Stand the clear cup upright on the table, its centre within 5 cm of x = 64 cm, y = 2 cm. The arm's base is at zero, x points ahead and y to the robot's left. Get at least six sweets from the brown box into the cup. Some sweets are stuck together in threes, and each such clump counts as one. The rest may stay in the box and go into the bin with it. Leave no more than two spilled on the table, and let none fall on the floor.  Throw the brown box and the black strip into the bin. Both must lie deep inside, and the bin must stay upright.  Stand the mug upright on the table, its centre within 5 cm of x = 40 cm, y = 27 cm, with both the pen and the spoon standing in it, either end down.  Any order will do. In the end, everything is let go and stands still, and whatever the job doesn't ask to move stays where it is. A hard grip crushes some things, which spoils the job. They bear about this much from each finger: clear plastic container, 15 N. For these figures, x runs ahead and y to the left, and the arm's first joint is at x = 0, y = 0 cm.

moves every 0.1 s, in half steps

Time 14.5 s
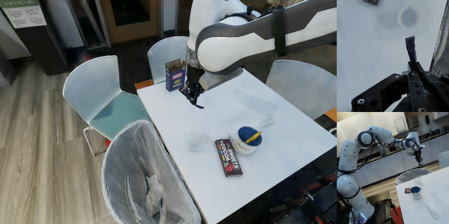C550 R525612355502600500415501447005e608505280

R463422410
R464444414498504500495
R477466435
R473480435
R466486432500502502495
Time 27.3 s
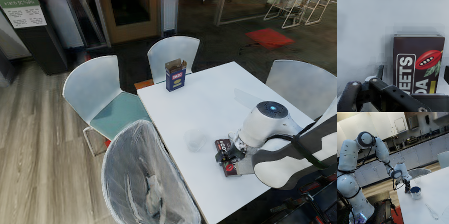C550 R567666317500600500400500494089e607504277

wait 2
R502496500
R502496500
R502496500
R502496500
R502496500
R502496500
R502496498
R502496498
R502496498
R502496498
R502496498
hold
R504498497
R504500497
R504500497
hold
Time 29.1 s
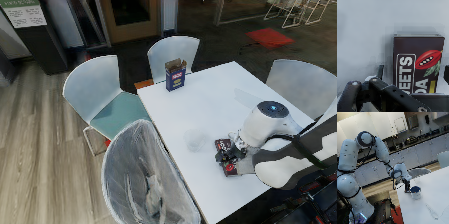C550 R567666317500600500400500494089e607504277

hold
hold
hold
R500500500500500500460
R500500500500500500460
R500500500500500500460
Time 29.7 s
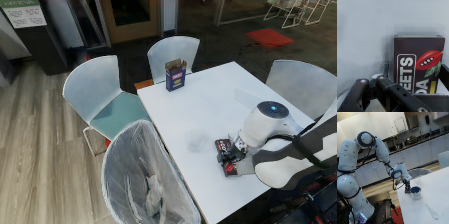C550 R568666317500600500400500494070e607504277

R500500500500500500460
R500500500500500500460
R498500500500500500460
R498500500500500500460
R498500500500500500460
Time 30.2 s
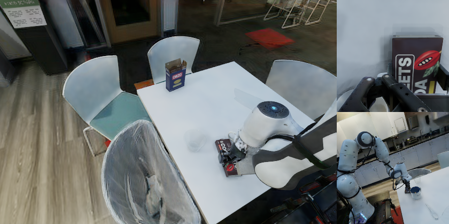C550 R568666317500600500400500494064e607504277

R495498497
R491498493
R482494484
R472492474
R465472469
R463452467
R464414471
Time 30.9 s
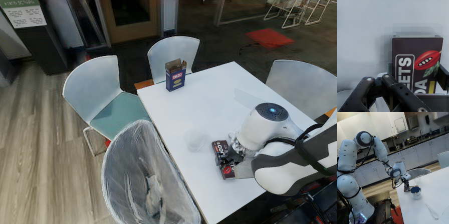C550 R563664314499600501400499491064e606502274

R468382474495506497490
R464360477494506497490
R458350478492506497490
R446376477493504495490
R436408479495504495490
